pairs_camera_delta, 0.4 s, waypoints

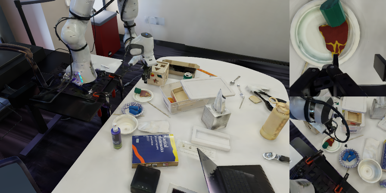R 16 -118 1447, 0 73 69, 37 -64 68, 54. Camera 984, 0 -76 -65

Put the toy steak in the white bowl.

position x=-22 y=+59 z=+17 rotation rx=+1.5 ry=+1.3 rz=+0.0 grip=+24
